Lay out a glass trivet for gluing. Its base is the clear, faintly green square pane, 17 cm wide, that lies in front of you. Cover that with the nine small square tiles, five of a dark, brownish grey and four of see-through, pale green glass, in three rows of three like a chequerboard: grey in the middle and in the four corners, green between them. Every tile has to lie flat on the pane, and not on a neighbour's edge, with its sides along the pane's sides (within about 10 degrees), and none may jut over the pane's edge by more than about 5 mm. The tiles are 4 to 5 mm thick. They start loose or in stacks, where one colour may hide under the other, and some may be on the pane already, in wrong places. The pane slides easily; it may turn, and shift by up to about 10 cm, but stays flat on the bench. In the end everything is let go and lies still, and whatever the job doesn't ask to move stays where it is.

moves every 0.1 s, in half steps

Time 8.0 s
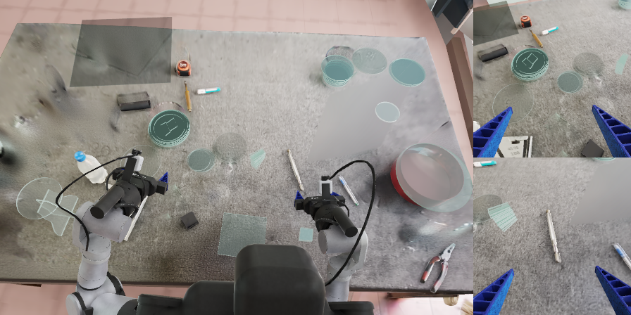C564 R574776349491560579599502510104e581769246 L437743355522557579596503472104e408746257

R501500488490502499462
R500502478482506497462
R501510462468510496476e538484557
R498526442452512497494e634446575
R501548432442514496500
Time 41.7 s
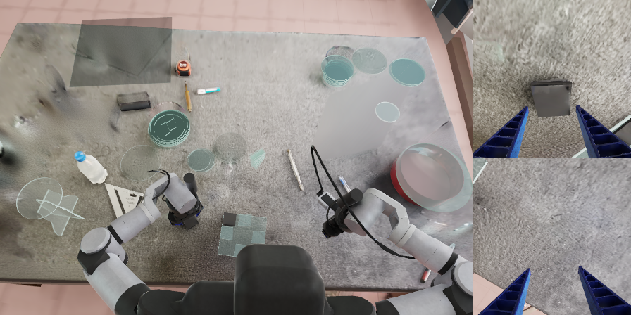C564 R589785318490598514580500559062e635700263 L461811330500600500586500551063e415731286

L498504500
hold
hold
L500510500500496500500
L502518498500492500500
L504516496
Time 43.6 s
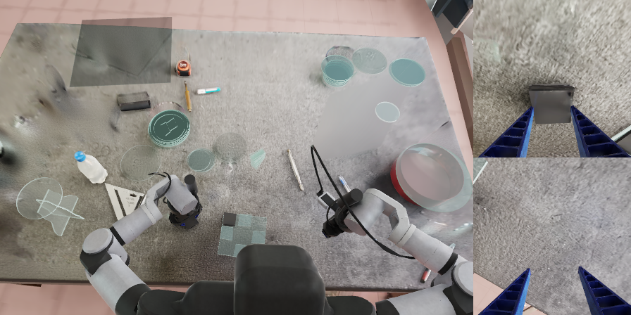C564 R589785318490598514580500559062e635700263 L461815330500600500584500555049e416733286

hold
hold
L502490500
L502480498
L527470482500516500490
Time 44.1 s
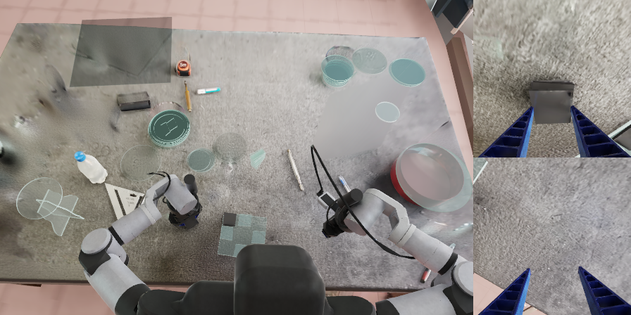C564 R589785318490598514580500559062e635700263 L461813329500600500584500555049e416732286

L550466468500530500490
L580476446500544500490
L597488433500554500490
L607498424500560500490
L603502426500560500504
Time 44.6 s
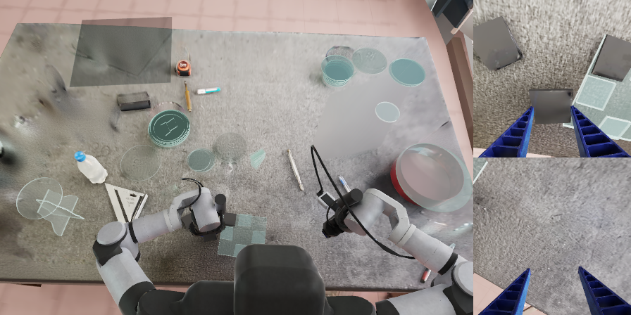C564 R589785318490598514580500559062e635700263 L484809313500600500599500512049e424735291

L588514436500550500490
L570522449500540500493e554508526
L540522469500524500494e532496520
L517518489500510500493
L502510500
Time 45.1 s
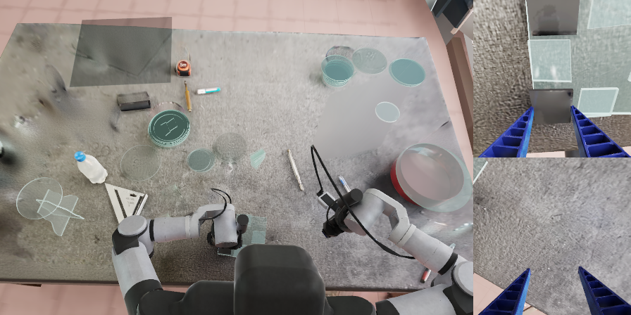C564 R589785318490598514580500559062e635700263 L496813304500600500599500488049e434737296

hold
hold
hold
L502506500
L502512500502502500490
L500512498
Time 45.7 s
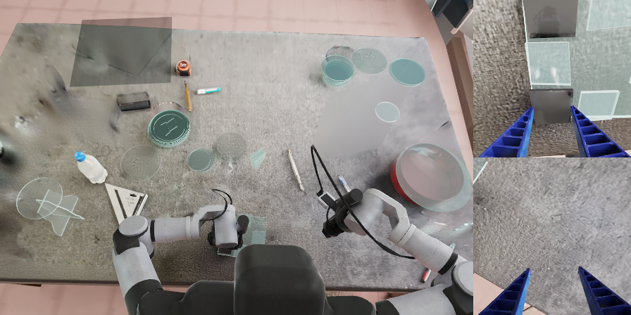C564 R589785318490598514580500559062e635700263 L497815305500600500599500487049e434737296

L500510498
L500508498
L500506498e501490508
L502504498498500500514e501486508
L498500502500500500508
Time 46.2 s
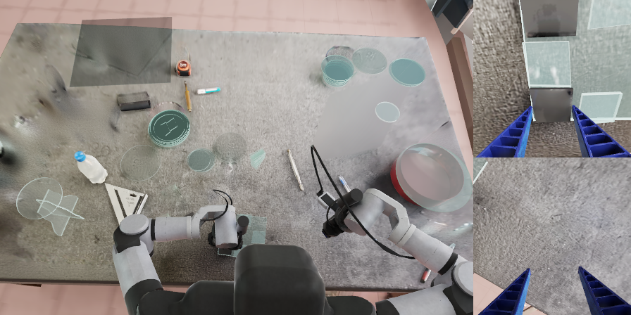C564 R589785318490598514580500559062e635700263 L497816305500600500599500487055e434736296

hold
hold
hold
hold
L498490500
L496480500
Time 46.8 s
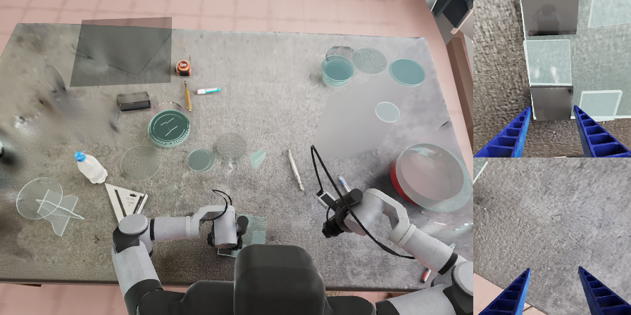C564 R589785318490598514580500559062e635700263 L496815304500600500599500487057e433735296

L473468520500486500500
L453464538500472500500
L424474558502456502507
L408486565500446500507
L397498574500442500500
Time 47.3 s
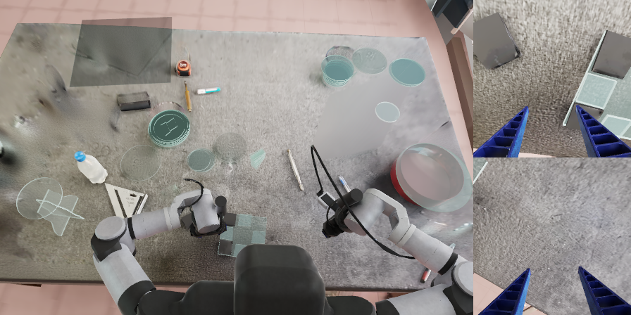C564 R589785318490598514580500559062e635700263 L479809317500600500598500522063e422729293

L397502576500442500500
L412510562500450500500
L426516553500458500500
L458516529500476500500
L481512513500490500500
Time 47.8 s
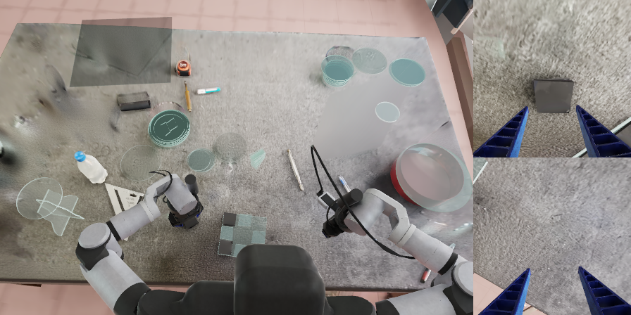C564 R589785318490598514580500559062e635700263 L461812329500600500584500554063e415727288

L498508502
hold
hold
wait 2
L502508504500508500500
L502516506500516500500
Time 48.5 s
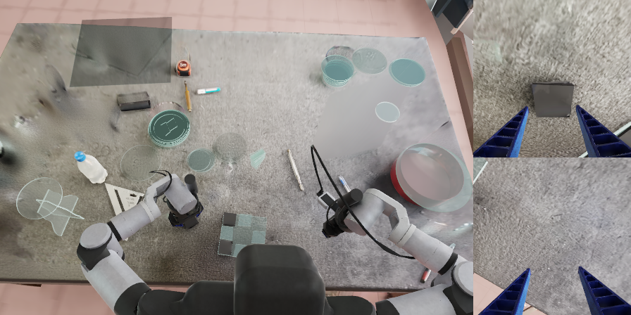C564 R589785318490598514580500559062e635700263 L461814330500600500586500551063e415727288

L500514504500510500500
L498508502500504500500
L500504502
hold
hold
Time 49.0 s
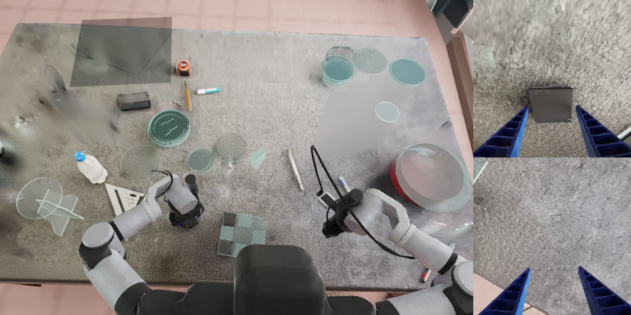C564 R589785318490598514580500559062e635700263 L461816330500600499588500548063e416728289

hold
hold
L498500500502500500478
L498500500502500500478
L498500498500500500489
L500500500500500500493
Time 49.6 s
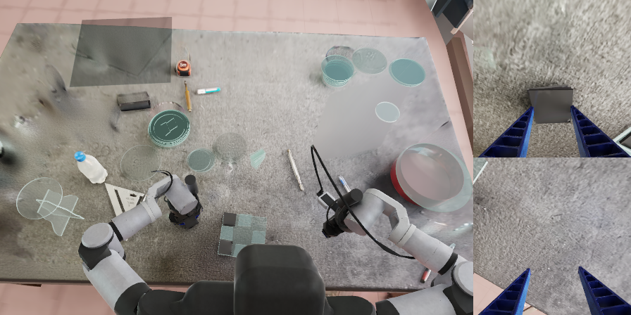C564 R589785318490598514580500559062e635700263 L461816330500600500588500548049e416728289

L500490500500500500493
L502478498500500500493
L528464494500510500490
L553460490500518500490
L589472480502528500490
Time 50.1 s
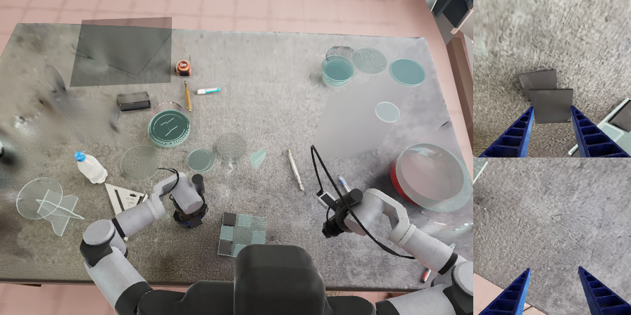C564 R589785318490598514580500559062e635700263 L469809328500600500592500540049e419727292

L606486470502536500490
L624494465500542498504
L626496467500544500490
L624500467500544500493
L616502470502540500494
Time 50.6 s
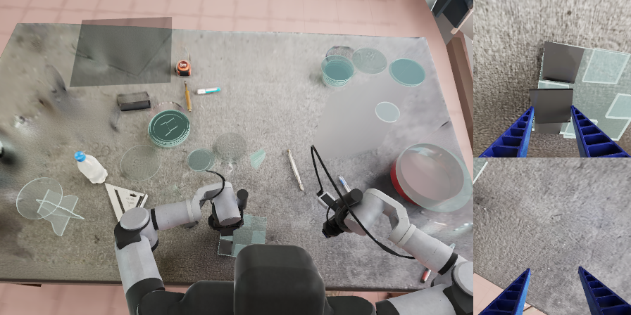C564 R589785318490598514580500559062e635700263 L498808320500600500600500506049e437731300

L593514477502532502493
L575524481500526502490
L539524491500514500490
L516520499
L502512502500500500504
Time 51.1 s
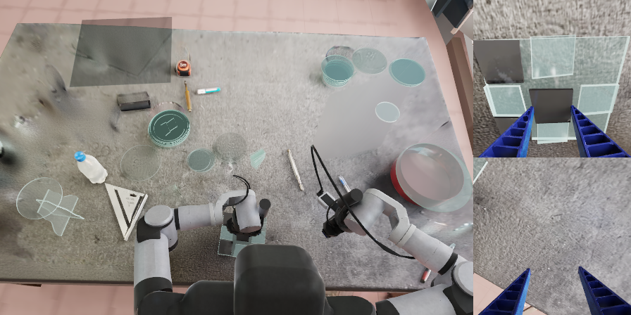C564 R589785318490598514580500559062e635700263 L513813316500600500599500487049e452735303

L502504498500500500490
L502500500500500500493
L502500498500500500494
L502508500500502500493
L500516500
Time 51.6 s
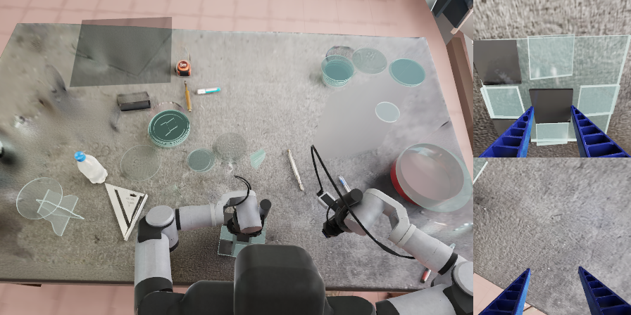C564 R589785318490598514580500559062e635700263 L514814316500600500599500487049e452735303

L500514500
L500510498
L502504500500500500514
L502502500500500500507
L502502500
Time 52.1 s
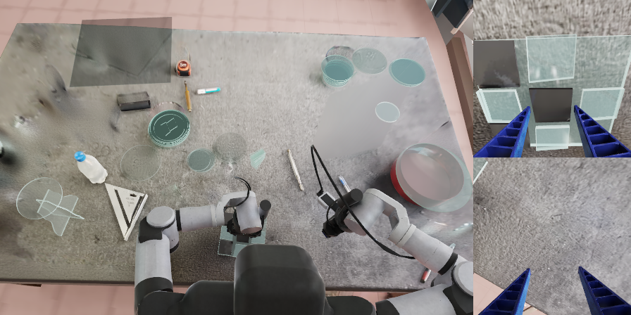C564 R589785318490598514580500559062e635700263 L514816316500600500599500487057e453736302

hold
hold
hold
L498490500
L498480500
L473466510504490500500
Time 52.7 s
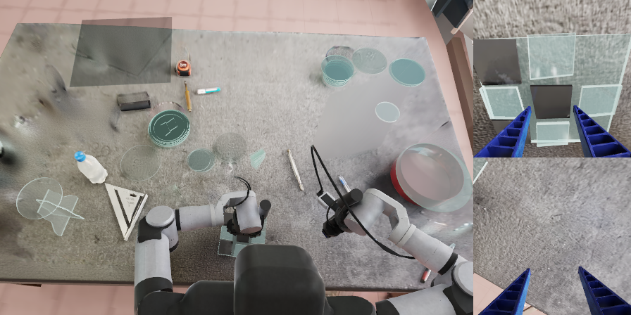C564 R589785318490598514580500559062e635700263 L513815316500600500599500486056e452735302

L449460516508482499500
L417472522510472499507
L400486525514466499507
L380496531516460501505
L376498529516458501500
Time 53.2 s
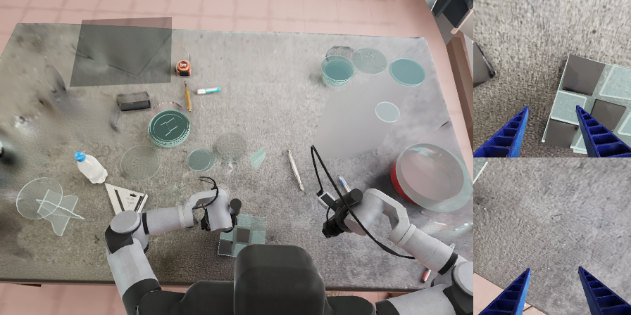C564 R589785318490598514580500559062e635700263 L487809323497599512598500519063e429731297

L378500529514460503500
L384502526514462505500
L405512523512468503500
L425522517508476503500
L459520509504486502500
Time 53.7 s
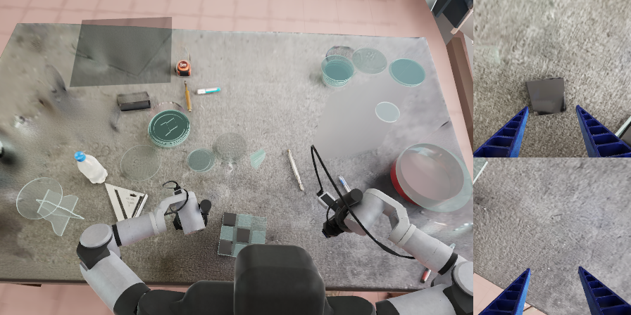C564 R589785318490598514580500559062e635700263 L463812329490597521589500545063e414727287

L480516503502494502500e495514486
L494510502e499514492
hold
hold
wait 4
L502508500500492500500
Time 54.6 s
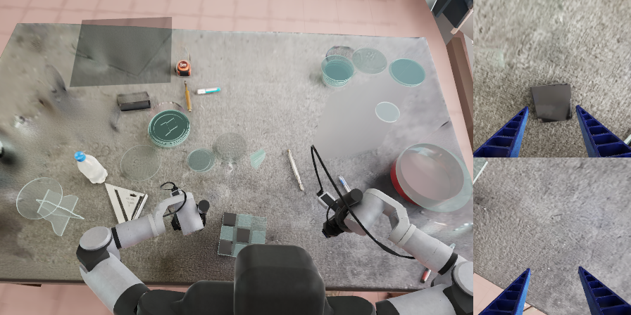C564 R589785318490598514580500559062e635700263 L461814330488597522587500548063e414729286

L504516500500484500500
L502514498500490500500
L500510498500496500500
L500506498
hold
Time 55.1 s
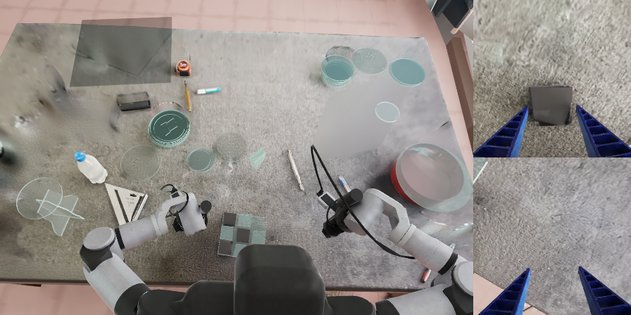C564 R589785318490598514580500559062e635700263 L461816330487597521584500554063e415731286

hold
hold
L500502500500500500478
L500502500500500500478
L500500500498500500488
L500500498498500500493
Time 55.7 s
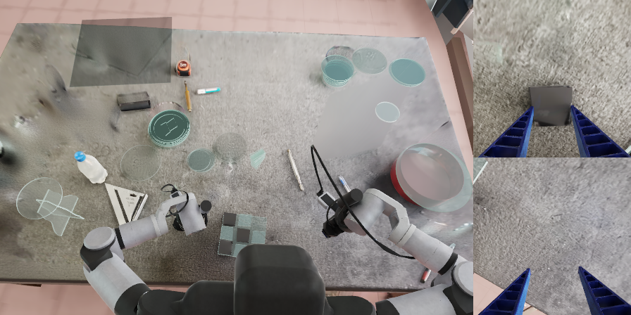C564 R589785318490598514580500559062e635700263 L461817330487597521584500554049e415731286

L502488500500500500493
L502476500500500500493
L520460503500506500490
L536452503502512500490
L568464503502520498490
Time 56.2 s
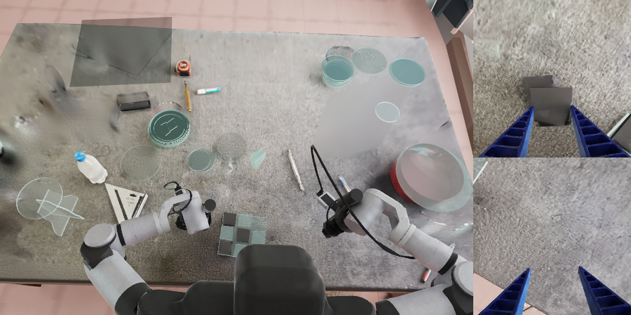C564 R589785318490598514580500559062e635700263 L467809329488597521587500549049e418730289

L586482500500524500490
L604494497500530500490
L610496500500534500490
L618496499500536500490
L622496501500534502490
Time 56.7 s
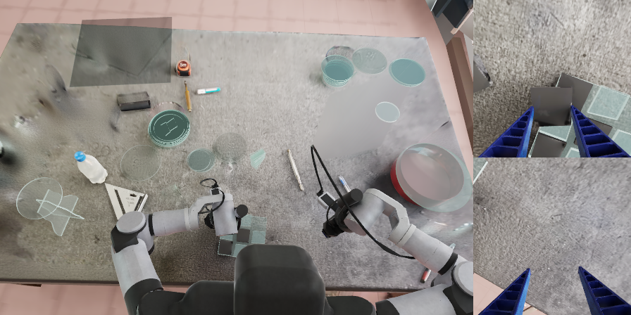C564 R589785318490598514580500559062e635700263 L493808328495597523597499524049e434734298

L620498499500534502490
L616498502502534500490
L604500502502530500490
L594502503500528502490
L574514503500522502490
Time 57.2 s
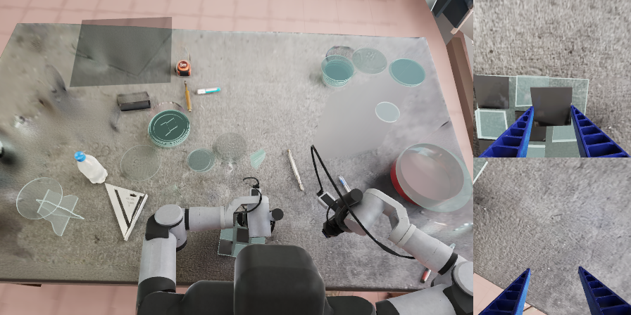C564 R589785318490598514580500559062e635700263 L525809328502597524600500492049e459734303

L556524502500514500490
L526524502500508500490
L510518503
L500510504
hold
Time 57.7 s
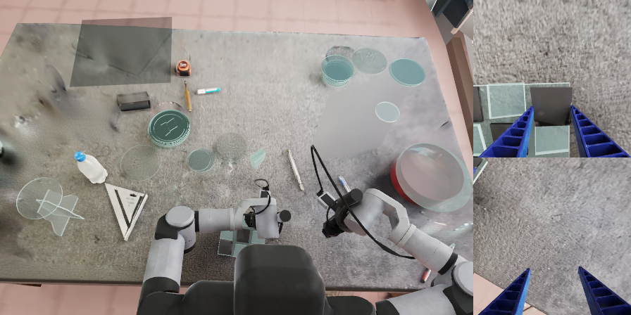C564 R589785318490598514580500559062e635700263 L531813328503597524599500487049e466736302

hold
hold
L500508502
L500516502
L500514498
L500508498
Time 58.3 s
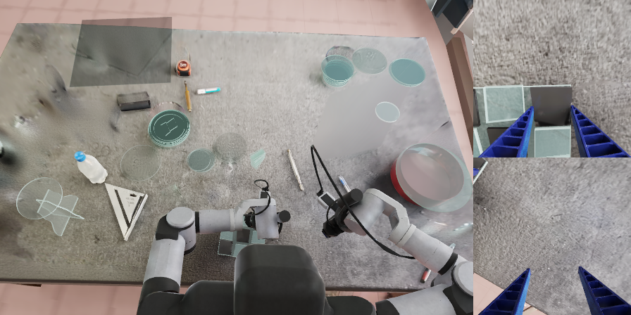C564 R589785318490598514580500559062e635700263 L531816328503597524599500487049e466736302

L500504500500500500514
L500502500500498502509
L500500500500500500505
hold
hold
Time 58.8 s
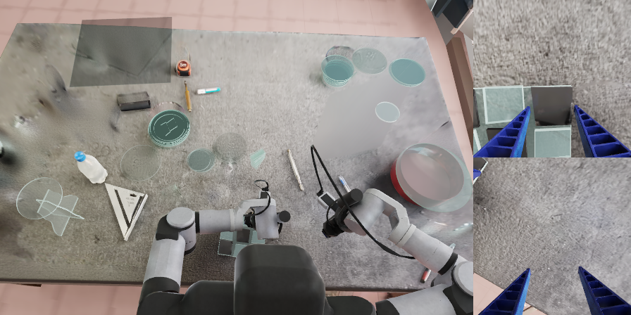C564 R589785318490598514580500559062e635700263 L530816328503597524599500487058e466736302

hold
hold
L500490500
L498480500
L478468504500492502500
L460462503498488502500
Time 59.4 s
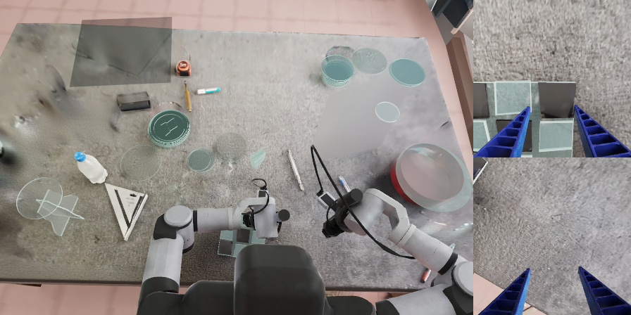C564 R589785318490598514580500559062e635700263 L529813328502597523599500490058e465735303

L436472505494482500505
L418486504492476499505
L396496502490472499500
L388498500488468499500
L378500503488466499500
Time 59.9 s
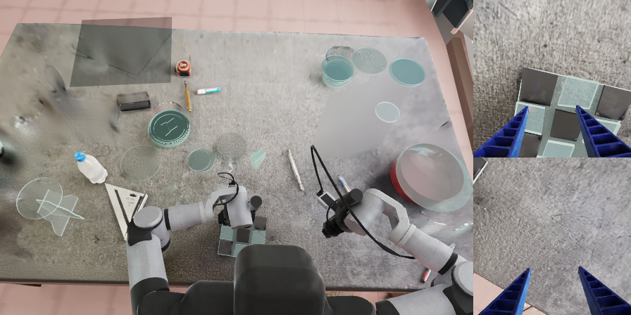C564 R589785318490598514580500559062e635700263 L503809329498599514599500516062e443734301

L374500503488464499500
L376500503488464497500
L382498503490466495500
L392502502492470497500
L402504503492472497500
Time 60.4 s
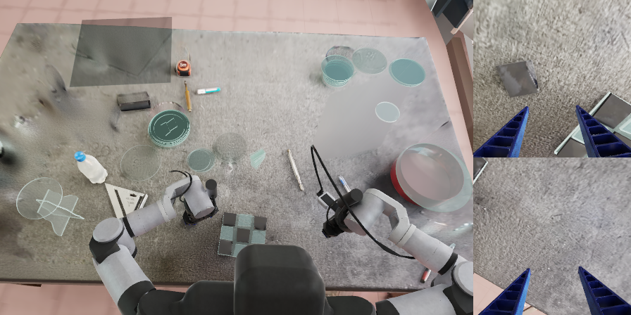C564 R589785318490598514580500559062e635700263 L472809329498600503590500544062e421730292

L424516501492478497500
L436528505496482496500
L466528500498490498500
L482522499
L498512500
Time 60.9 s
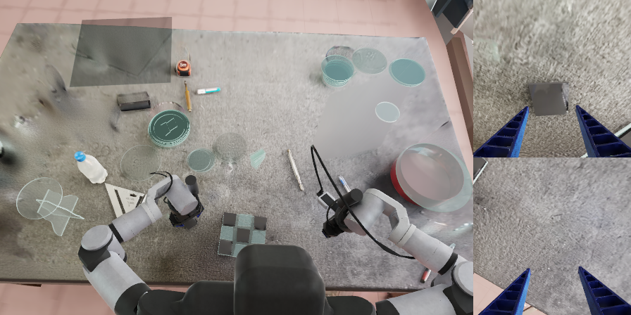C564 R589785318490598514580500559062e635700263 L461815330500600500584500554062e415730287

L498504498
hold
hold
L498508500500496500500
L498518500500494500500
L498516500
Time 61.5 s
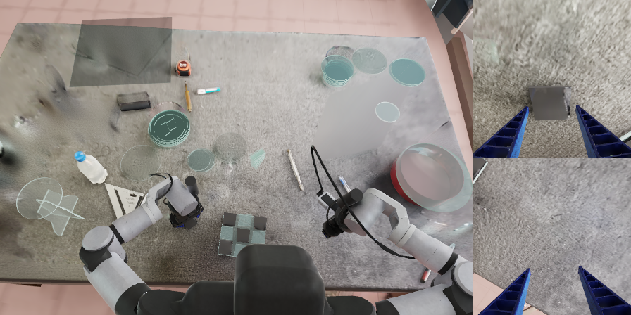C564 R589785318490598514580500559062e635700263 L461817330500600500583500556062e416731287

L498510498
L498504500
hold
hold
hold
L500502500500500500479
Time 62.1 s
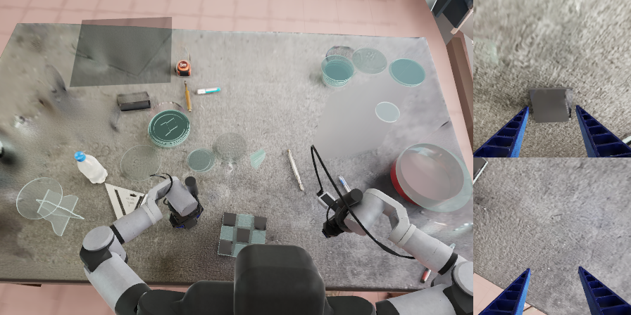C564 R589785318490598514580500559062e635700263 L461817330500600500583500556062e416731287

L500502500500500500479
L500502500500500500489
L500500500500500500493
L500486500500500500493
L502474500500500500493
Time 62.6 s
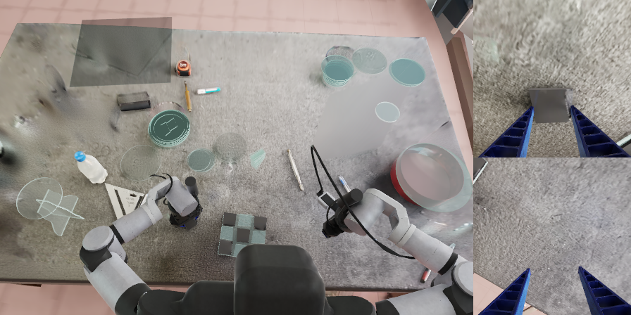C564 R589785318490598514580500559062e635700263 L461816329500600500583500556049e416731287

L520456495500506500490
L537448485500512500490
L564462475502520498490
L582480468502524498490
L601492455500532500490
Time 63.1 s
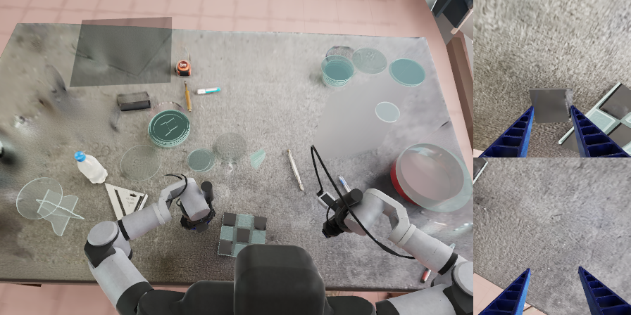C564 R589785318490598514580500559062e635700263 L476809323500600500591500542049e421730291

L607494452500536500490
L619496447500538500490
L619496447500538502504
L619496447500538500490
L613498452502534500493
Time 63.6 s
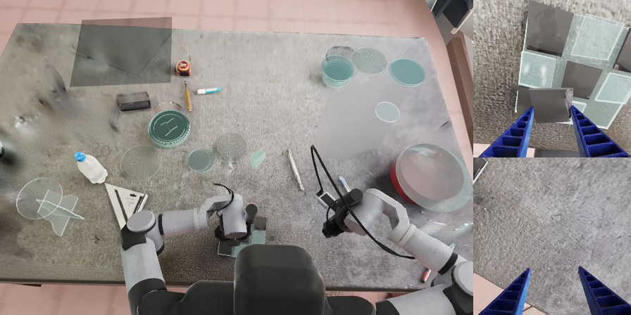C564 R589785318490598514580500559062e635700263 L507808309500600500600500510049e443736299

L601500455502532500493
L591502459500530502493e592488519
L568514471500522502490e573484515
L553524480502516500490
L525524490500508502490
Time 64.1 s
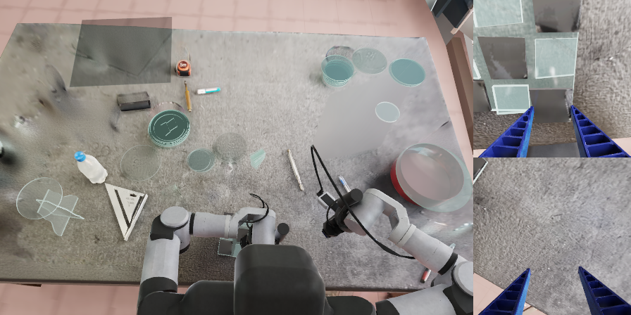C564 R589785318490598514580500559062e635700263 L526811300500600500599500489049e462736302

L512518497
L502510504
Le500488506
Le498488506
L498498504502502500504
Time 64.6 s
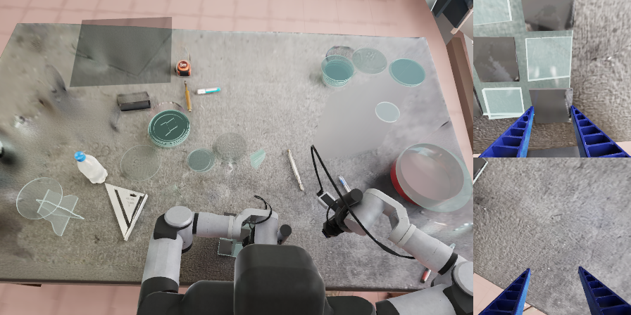C564 R589785318490598514580500559062e635700263 L527814299500600500599500487049e464736302

L498498502500500500490
L498498502500500500493
L498498502500500500493
L500498500500500500493
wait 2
L500506500
L500514500
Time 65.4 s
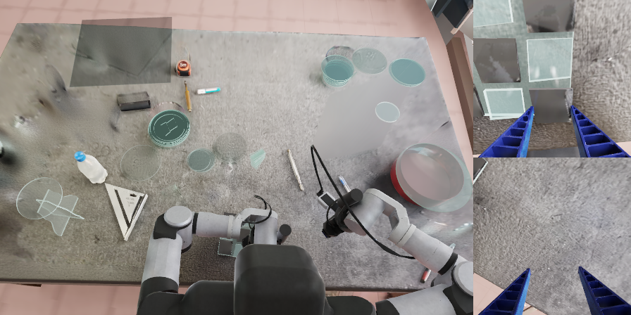C564 R589785318490598514580500559062e635700263 L527814300500600500599500487049e464736303

L500516498
L500512496
L500508498500500500514
L500504500500500500510
L502502500500500500505e502490506
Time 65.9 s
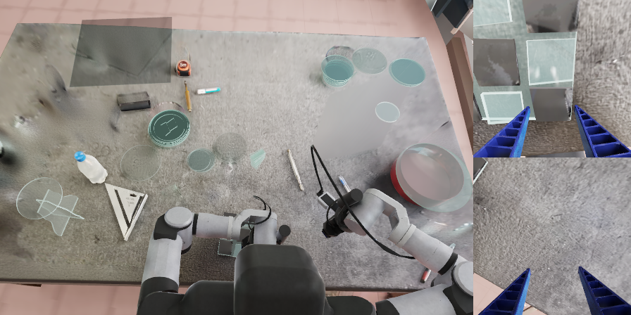C564 R589785318490598514580500559062e635700263 L527816300500600500599500488059e464736302

Le502490506
hold
hold
hold
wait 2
L500488500
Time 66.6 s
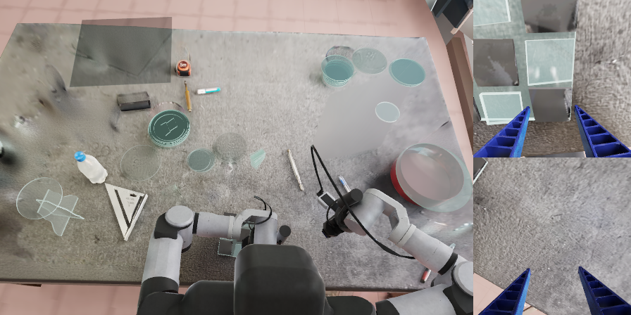C564 R589785318490598514580500559062e635700263 L527816300500600500599500488059e463735303

L500474500
L486448507
L473430512502502500500
L456416523504502498505
L442410526504502498505
